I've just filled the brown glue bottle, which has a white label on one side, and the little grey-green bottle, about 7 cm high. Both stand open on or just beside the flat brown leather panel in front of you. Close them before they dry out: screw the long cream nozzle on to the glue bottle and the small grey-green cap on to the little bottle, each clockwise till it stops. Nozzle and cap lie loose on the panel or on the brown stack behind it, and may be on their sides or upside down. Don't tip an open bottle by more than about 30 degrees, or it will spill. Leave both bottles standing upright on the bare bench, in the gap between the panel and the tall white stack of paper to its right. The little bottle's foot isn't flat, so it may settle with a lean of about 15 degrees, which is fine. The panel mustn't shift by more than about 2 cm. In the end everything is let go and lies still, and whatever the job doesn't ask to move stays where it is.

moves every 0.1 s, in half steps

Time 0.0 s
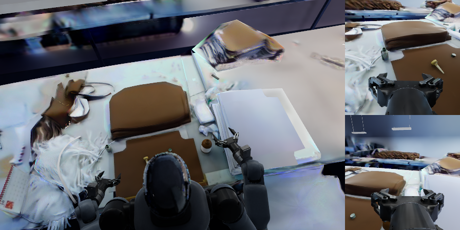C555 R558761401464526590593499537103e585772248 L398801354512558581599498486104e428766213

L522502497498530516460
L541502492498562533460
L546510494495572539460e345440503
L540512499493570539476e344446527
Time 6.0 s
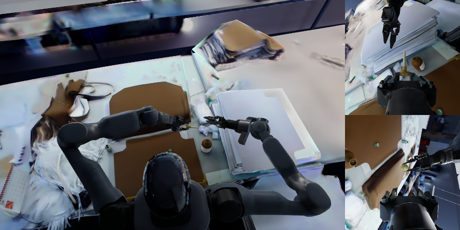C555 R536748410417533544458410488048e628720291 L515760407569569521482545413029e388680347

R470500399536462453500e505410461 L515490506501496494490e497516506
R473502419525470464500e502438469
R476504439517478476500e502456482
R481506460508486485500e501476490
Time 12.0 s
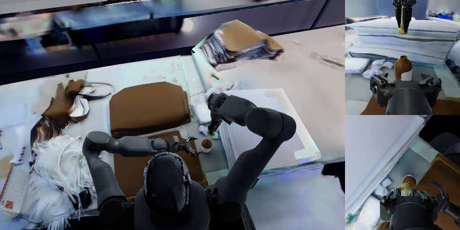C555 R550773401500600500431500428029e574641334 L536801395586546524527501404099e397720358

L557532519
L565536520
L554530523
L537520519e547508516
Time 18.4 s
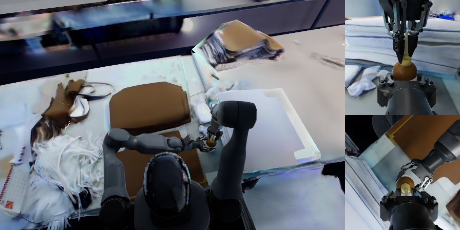C555 R552791398500600500419500559029e549642346 L557806400586545525528500404067e417725365

R501504496498592498490e560506496 L497504496
R499504496498594502490
R500504498500592500490
R502504498500552500490e534506495
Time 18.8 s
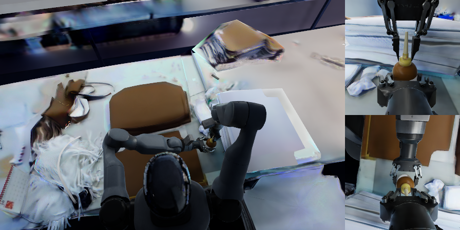C555 R551791398500600499468500595029e555643345 L557806399586546524527500404067e416725365

R502502498500512500490e534506495
hold
hold
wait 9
R502502498500544500508
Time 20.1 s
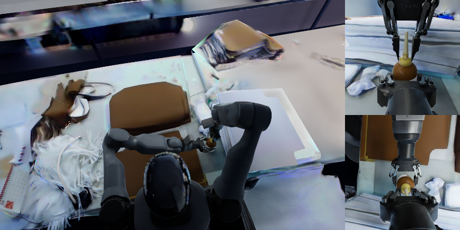C555 R551791398500600499472500596029e559643345 L557806399586546524527500404067e416725365

R502502498500586500500
R502502498500598500500e546510494
R502502498500598498500e548512494
R500502498500598500500
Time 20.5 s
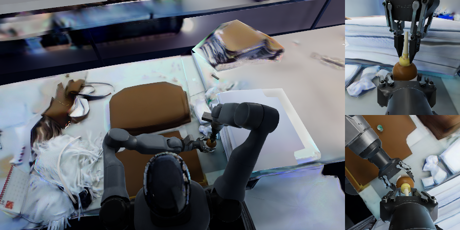C555 R552791398500600499549500587031e565645344 L557806399586546524527500404067e417725365

R498502498500596500500
R498502498500598500508e474492503
R498500498500598500500e450486505 L498504502
R501500496500556498500 L498504502
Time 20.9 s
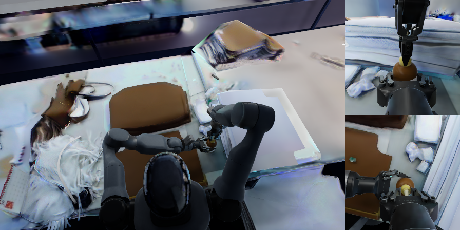C555 R551791398499600500592500539030e562644344 L558805399586545524527500404067e417725365

R501502494498514498500 L498506502
R499502494 L496506503
R499502494 L497506504
R499502496 L497504504
R499502496 L497504504
R499500496 L497504504
L497504504
L497504504
L497502504
L497502504
L497502504
L499502504
L498502502
L498502502
L498502502
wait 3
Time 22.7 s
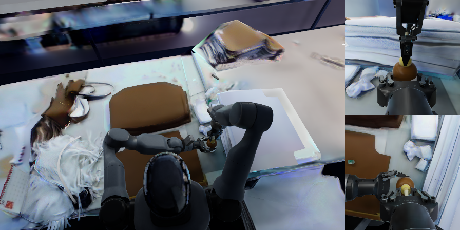C555 R551792398500600500593500536030e561644345 L558805399586545524527500404067e417725365

R500502498500500500526
R500502500500500500526
R501500508504500499519 L503498494
R502498512504500499505 L508496485
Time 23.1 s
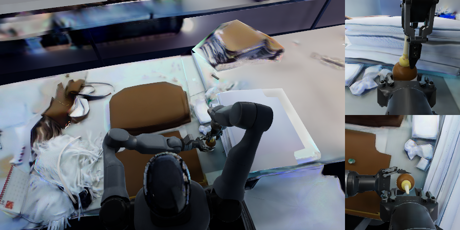C555 R551792397500600499593501536054e561644344 L557806401585546526528501404067e416725365

R501498506 L506496487
R501498506 L507496489
L507496489
R500452502 L505498491
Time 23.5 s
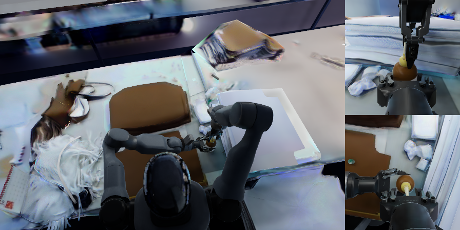C555 R551792397500600499594500535055e561644344 L557806400585546525528500404067e417725365

R500404502 L503498496
R499380508 L502504498
R501382506e380442435 L500508500
R507428505 L500512500
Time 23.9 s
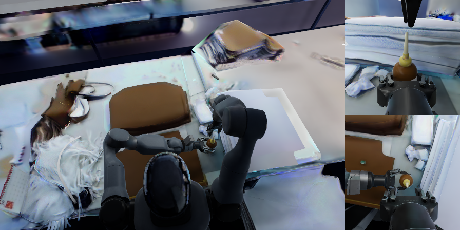C555 R550771396498600499593502536055e549633332 L558806399586545524527500404067e417725365

R509476507 L497516506
L495512509
L493506511
L495502511500500500528
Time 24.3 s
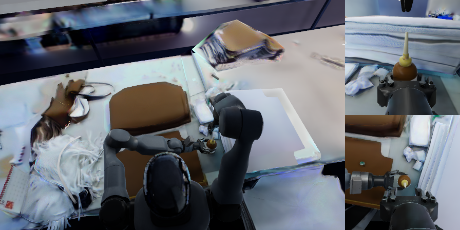C555 R551768398500600500593500536055e546632330 L558808398586545523526499404068e417726365

L495504511500500500528
L494504513502498502525
L495504507500498502509
L498504502
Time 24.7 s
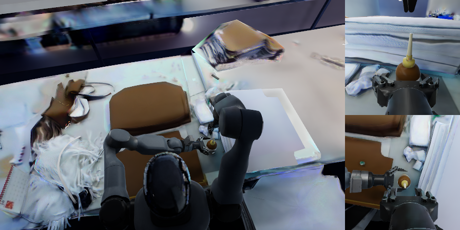C555 R551768398500600500593500536055e546632331 L558808399586545524527500404093e417726365

hold
hold
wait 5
R462524499500468500489 L463480483
R423548498500434500489 L427460467
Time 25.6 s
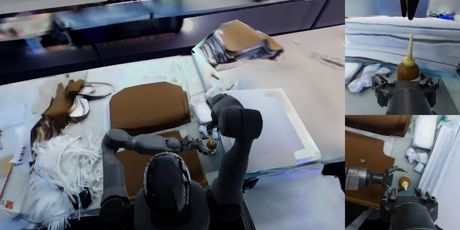C555 R547771398501600501586499550050e546633332 L553806399586546525528500404093e412724363

R396562492498422502492 L401454457
R402562493498424500500e518530546 L402458447
R402560493498422498500e519536552 L387466455
R398560495500424502500 L378472460
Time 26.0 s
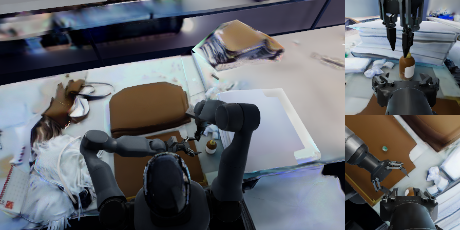C555 R528783397502600501545499589045e547639342 L530798393585546525528500404093e392714355

R397560496500424502500 L370478465
R402560495498422500500e496550561 L372476465
R403560497498422500500e507560566 L374476466
R399558499500426502500 L375476468
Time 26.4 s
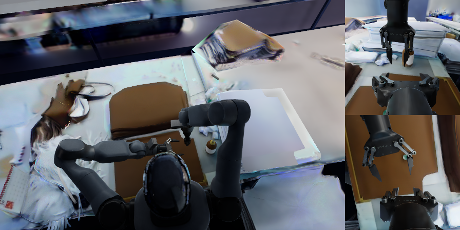C555 R509796396502600501490499599045e544649354 L502794388585546524527500404093e372707338

R399558497500424500500 L373476469
R401558497500422500500e467566555 L373474473
R403558501500424500500e481576557 L375474472
R399558499498426502500 L375476474e443502372
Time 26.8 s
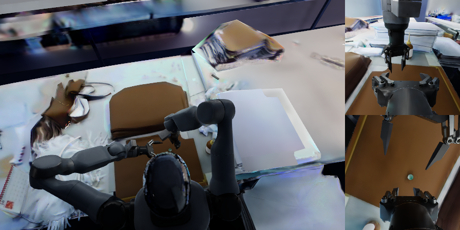C555 R489808395502600502437500578045e536660363 L475790383586546523527499404093e358703317

R436534501500456502500 L427484484e467508420
R478510503500490500500e499518510 L478494501
R499498510e515508506 L504494501
R497498504
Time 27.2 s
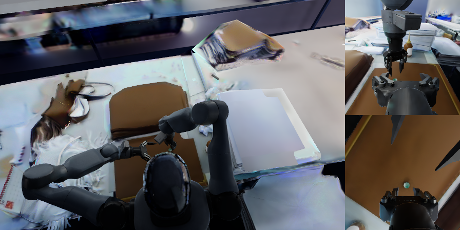C555 R484811395502600502428500570045e532665366 L469789382586546524527499404093e354704308

R499498504
R499498504
R499498504
R501498504
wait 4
R496532501502500500500
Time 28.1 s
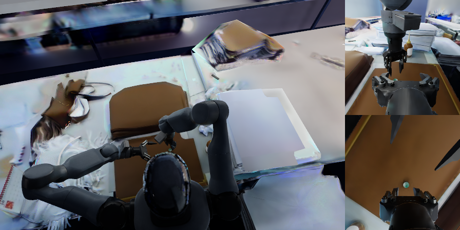C555 R484811395501600502428500570045e532665366 L469789382586546524527500404093e354704308

R492566501
R497564494e519566536
R502540498e536556529
R498516498
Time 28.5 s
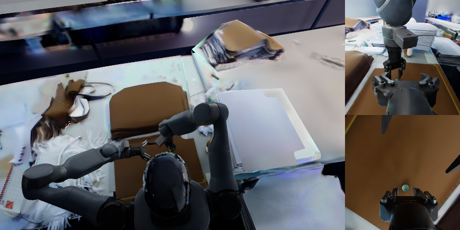C555 R483821396502600503428499570045e535675371 L469789382586546524527500404093e354704308

R497508496
R500502498502500500460
R502502498502500500460
R499502496500500500466
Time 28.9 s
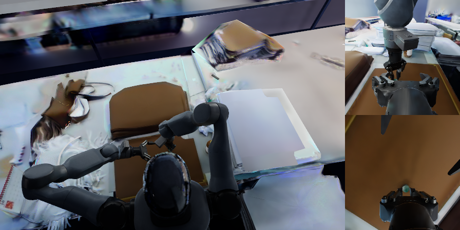C555 R483821396501600504429498570021e536676372 L470789382586546524527500404093e354704308

R500500500500500500479
R500500500500500500479
R500500498500500500479
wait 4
R510462497500494500490 L456508506500466500473
R519424493500488500490 L415514513500434500473
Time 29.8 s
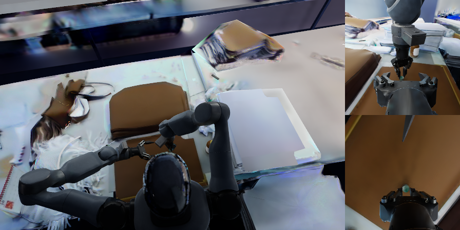C555 R484817395501600503427499568021e539673370 L462789385580546539544502410080e352705300

R560424482500462500490e591450474 L393524502496426499479
R596446463498438498490e619462472 L396518506498430498494
R616462444494434499490 L386524509498434498500
R614458444496434499490 L386528509498440498500
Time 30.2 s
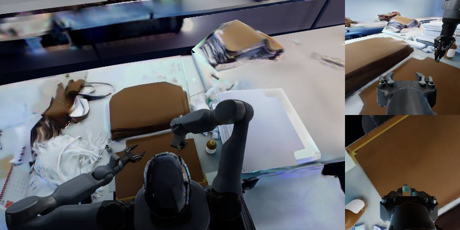C555 R503805389500600503405499531021e558663362 L438793389550545574582501443067e350711276

R618458448498434498490 L380532510498442498500
R614458448496432499490e613468428 L380536508498444498500
R614460446496434499490e625484421 L381540504498446498500
R612460449496436501490 L381540500498448498500
